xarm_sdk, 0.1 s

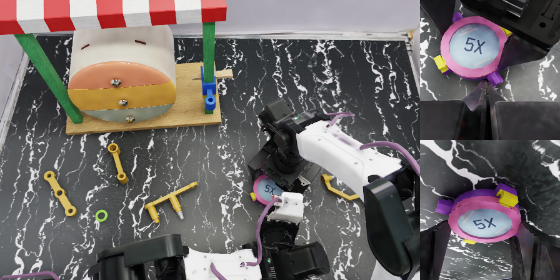R 287 -130 24, 2 -2 -100, -62 -79 0, 79. L 227 -134 19, 92 -11 -38, -11 -99 1, 0. Camera -7 10 853, 44 1 -90, 3 -100 0
right.set_servo_cartesian([286.9, -129.9, 23.7, 179.9, -1.8, -38.2])
right.set_gripper_position(753)
left.set_servo_cartesian([226.8, -133.9, 19.3, 178.7, -67.6, -5.1])
left.set_gripper_position(0)

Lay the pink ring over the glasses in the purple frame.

right.set_servo_cartesian([286.8, -130.1, 24.7, 179.9, -1.8, -37.8])
right.set_gripper_position(850)
left.set_servo_cartesian([202.9, -121.3, 40.3, 178.6, -67.8, -3.5])
left.set_gripper_position(361)
